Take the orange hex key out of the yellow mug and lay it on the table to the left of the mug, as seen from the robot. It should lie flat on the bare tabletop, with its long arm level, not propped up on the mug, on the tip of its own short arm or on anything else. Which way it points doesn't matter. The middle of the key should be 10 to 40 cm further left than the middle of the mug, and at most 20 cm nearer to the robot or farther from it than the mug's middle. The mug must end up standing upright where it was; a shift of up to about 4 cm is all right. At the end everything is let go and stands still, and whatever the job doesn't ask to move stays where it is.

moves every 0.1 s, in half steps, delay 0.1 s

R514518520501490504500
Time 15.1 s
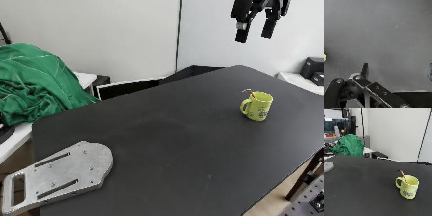C534 R549523351501600498418500443088e611442250

R529534539504482507500
R537544550506478509500
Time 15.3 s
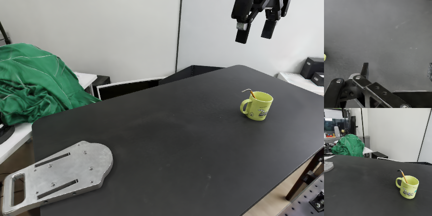C534 R550524351500600498419499441088e611442250

R547550563507474510500
R551552567508470511500
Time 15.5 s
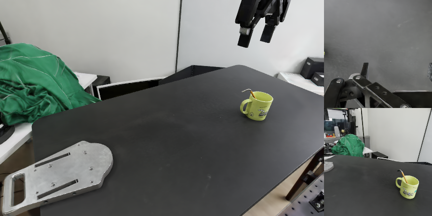C534 R552527354497600499422497437088e612441251

R554554573508468511500
R543542559508474509500
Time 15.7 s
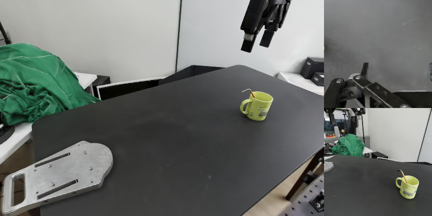C534 R556531359494600500427495432088e612441253

R543542559507474507500
R544542563508472509500
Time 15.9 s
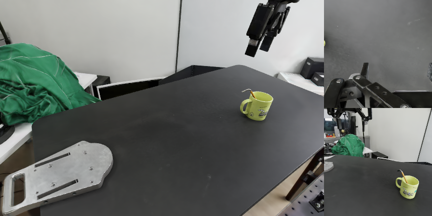C534 R559534363491600500431494428088e612440256

R550546569510470510500
R540538559508476509500
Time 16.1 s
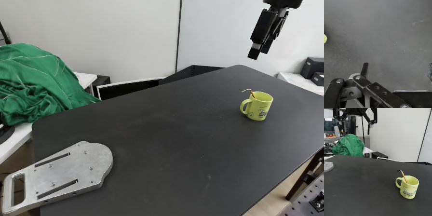C534 R563537367489599501436494423088e612440258

R540540559508474509500
R537540561507472510500
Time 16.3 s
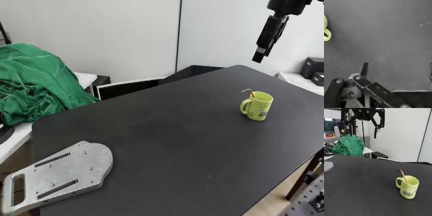C534 R568541372487599502442494419088e612439262

R540544570508470511500
R530534560507476510500
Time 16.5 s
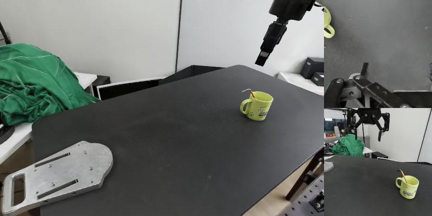C534 R570543374485599502447494415088e611439265

R533534566507476510500
R534534573507474513500
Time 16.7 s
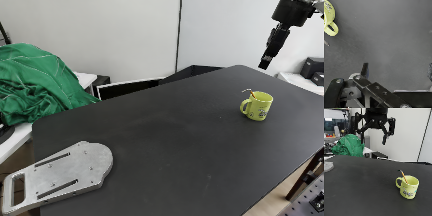C534 R574547378482598502452494412088e611438268

R541540580508470514500
R534532570507476510500
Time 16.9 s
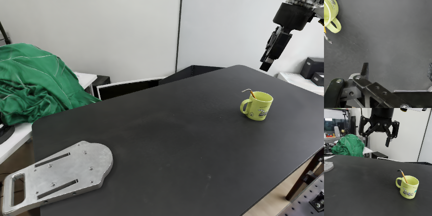C534 R576549381479598502458493409088e610438272

R538536574508476509500
R538538577508474509500
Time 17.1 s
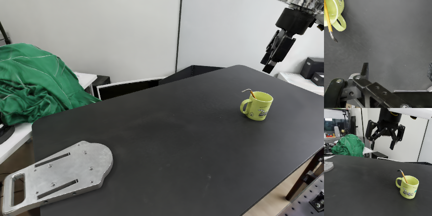C534 R580552385476597502464493407088e608438277

R542544584510470510500
R538538571508476509500
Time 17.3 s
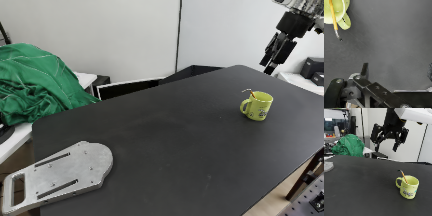C534 R582555389472596502470493405088e606438282

R541542574507476507500
R540544576507472507500
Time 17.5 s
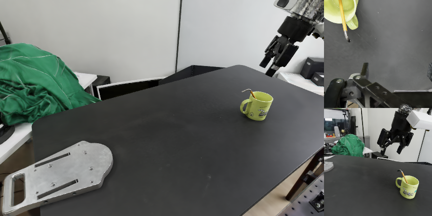C534 R586558393470595502476495403088e603438288

R542548579507468510500
R537540567504474507500
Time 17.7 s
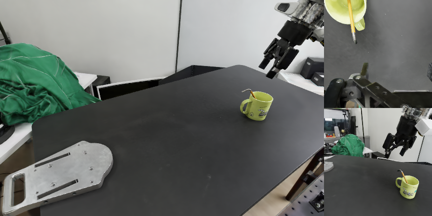C534 R588561397467594502482496402088e599440294

R538548566504474507500
R537552564506474509500
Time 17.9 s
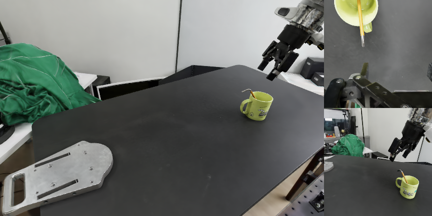C534 R591564401465594501489497401088e595442301

R536552566504474510500
R533550560504474510500
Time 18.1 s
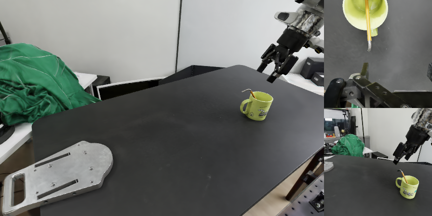C534 R593568405464593500495498400088e591444307

R522534548503482509500
R509532538503486506500
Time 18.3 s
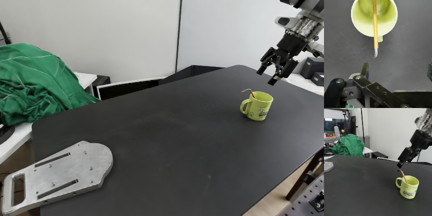C534 R596572408462593499500499400088e589448313

R499528531504488507500
R494524528503488509500
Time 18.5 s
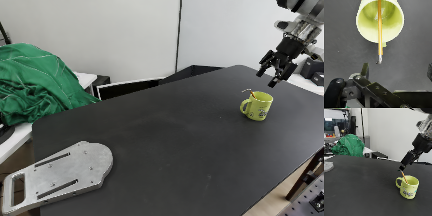C534 R597575409462593498503499400088e588450317

R495520524503490509500
R498518524503492509500
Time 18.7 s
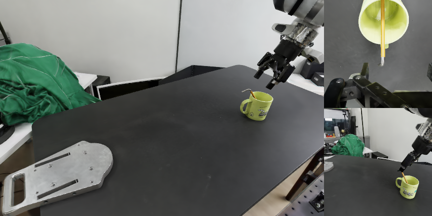C534 R597577410462592497506499400088e587452319

R500516523504494507500
R498514521504494507500
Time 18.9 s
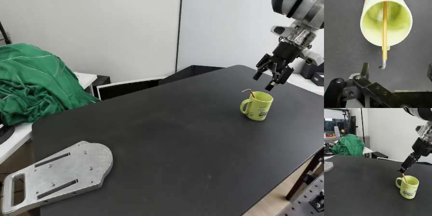C534 R597579411461592497507499400088e587453321

R497512520503494509500
R497510520503494509500
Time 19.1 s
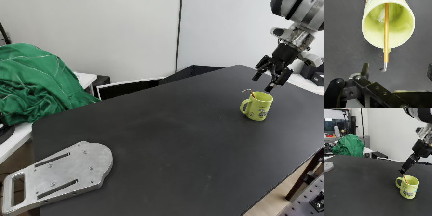C534 R597581411461592496509500400088e587454322

R498504518503496506500
R498500516503498506500
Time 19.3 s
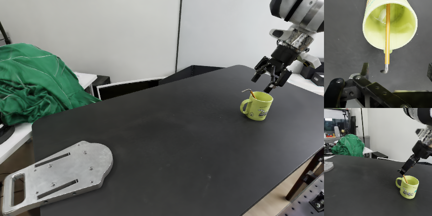C534 R597582412461592496510500400088e587455323

R497496514503498506500
R497494514503498506500
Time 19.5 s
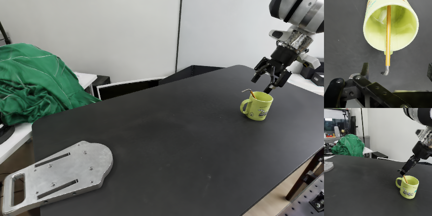C534 R597582412461592496510500400088e587455323

R497494514503498506500
R497494514503498506500
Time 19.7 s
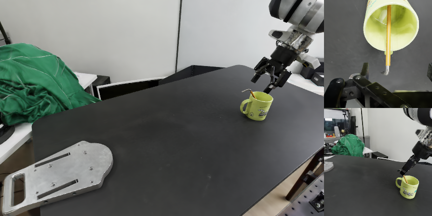C534 R596582412461592496510500401088e587455323

R500494511503498506500
R500496508
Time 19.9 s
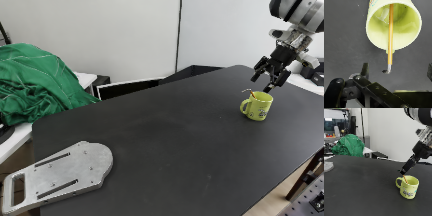C534 R596582413460591496511501401088e587455324

R500500503
hold
